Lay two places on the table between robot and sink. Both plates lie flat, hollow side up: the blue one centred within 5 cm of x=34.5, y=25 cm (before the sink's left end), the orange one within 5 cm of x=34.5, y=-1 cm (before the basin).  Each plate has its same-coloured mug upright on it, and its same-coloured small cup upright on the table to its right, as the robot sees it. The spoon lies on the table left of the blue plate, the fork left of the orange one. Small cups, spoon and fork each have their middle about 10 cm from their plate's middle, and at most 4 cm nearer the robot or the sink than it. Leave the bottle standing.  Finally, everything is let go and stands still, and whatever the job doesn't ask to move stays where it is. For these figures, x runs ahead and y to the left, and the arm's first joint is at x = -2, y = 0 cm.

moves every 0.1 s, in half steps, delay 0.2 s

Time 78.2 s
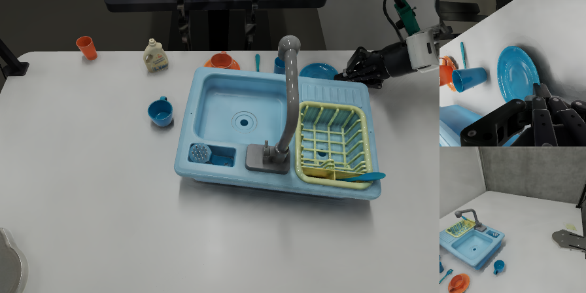C562 R575641376433571521568570479004e557505414

R500504500500500500521
R501494497500498500512
R521492492
R538488486497496495500
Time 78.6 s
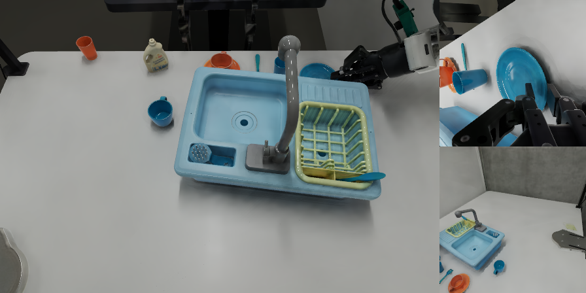C562 R574642376432570522567571480024e557505414

R534446483501482488500
R525406483505468484500
R506356472511446477500
R488312461512430470500
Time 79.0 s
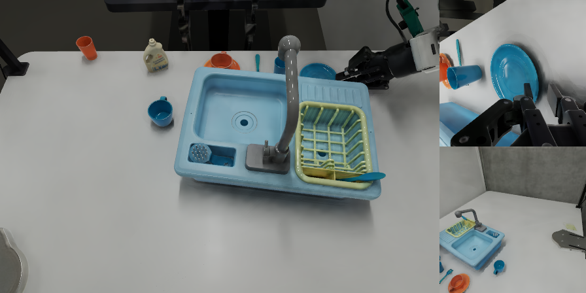C562 R578641374435573519571568483025e557503415

R470296444514416464500
R455298431514408460500
R443328412515404459500
R437360400515402459500
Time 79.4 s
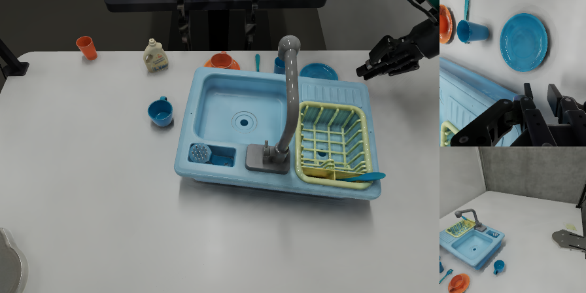C562 R583623364445583504583555513025e551487418

R437402386515400459500
R442434379515400459500
R452464372514400460500
R462482374514404462500
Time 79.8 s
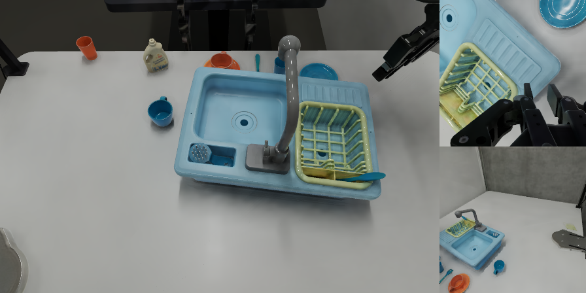C562 R578605345469595490577531556025e533470418

R480490414511428472500
R492502402512430470500
R505510388514428469500
R515508408511442472500
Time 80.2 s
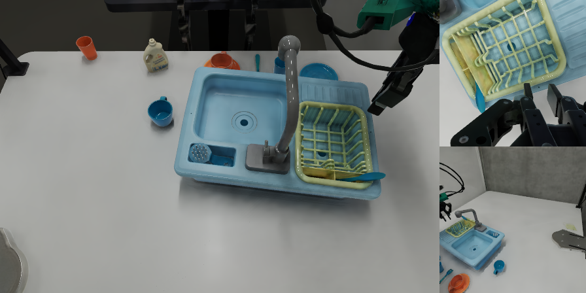C562 R570603325492599488549515586025e519471410

R507510396510450475500
R503512398509452478500
R510508412509458482500
R514504424508466485500
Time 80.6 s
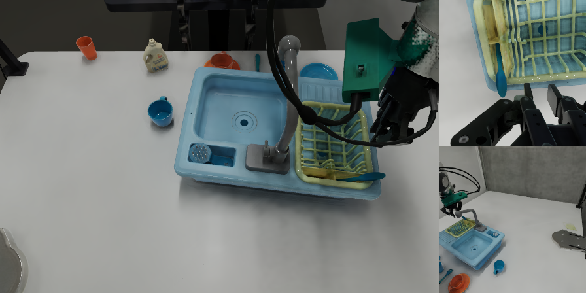C562 R568606310509599492524506597025e510480401

R515498453506480490500
R519490475506488495500
R516482492505492497500
R514476502504494500500
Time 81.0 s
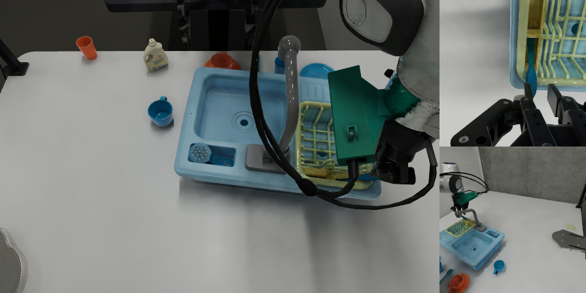C562 R567610300517599496509502600025e506491394

R511474504
R507474505
R504478504
R500484504
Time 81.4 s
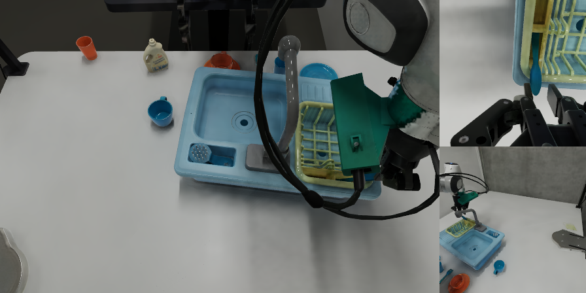C562 R569610299518598498508501600025e506493393

R496490504
R493494504
R493496504
R493496504
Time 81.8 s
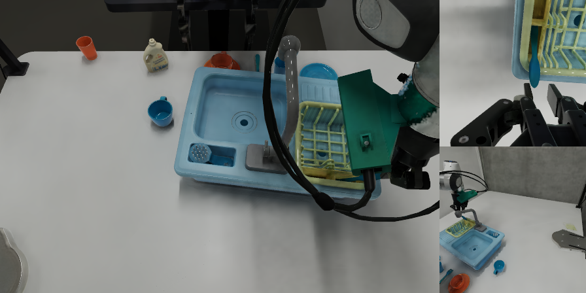C562 R570608299518598499507500600025e507493393

R496498504
R498498505
R498500505
R498502505
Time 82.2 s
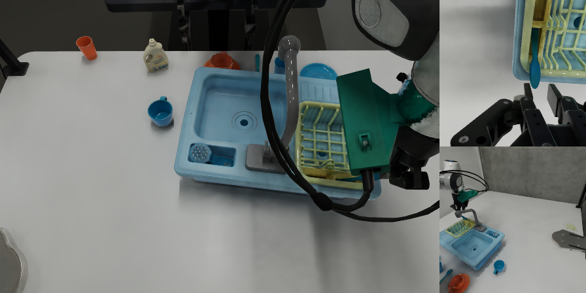C562 R570607298518598499507500600025e506493393

R498502505
hold
hold
hold
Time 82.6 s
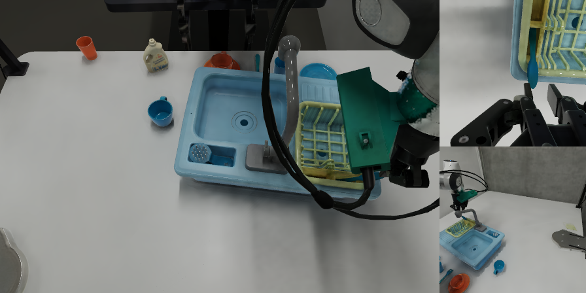C562 R570607299517598499506500600025e506492394

R498500496
R500500496
R500500496
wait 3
R501518493497502499512
R500534491497502499512
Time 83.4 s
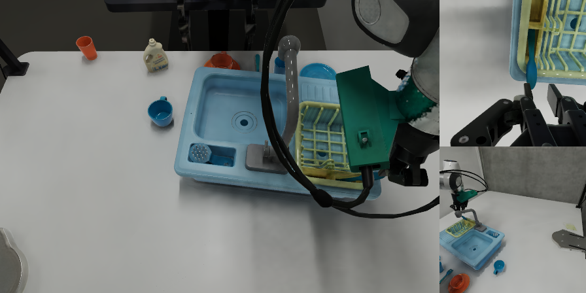C562 R569607299517599499506500600025e506492394

R501548493500502500509
R505556491
R509556491
R513552487
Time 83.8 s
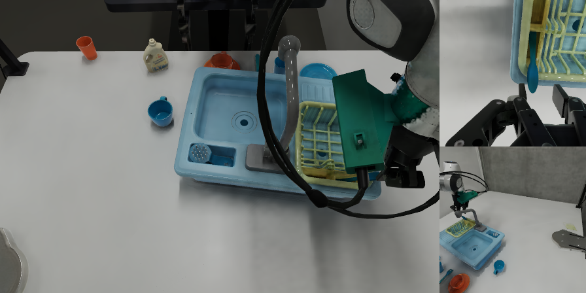C562 R569610300517598499506500600038e506493393

R514544484
R515538481
R513530480
R513522480
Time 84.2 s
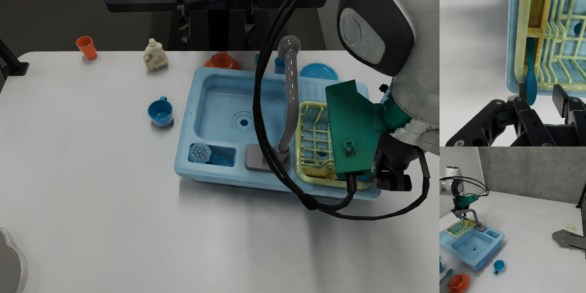C562 R569615301518598500506499600038e506496392

R510518479
R510516479
R509516482
R509516482
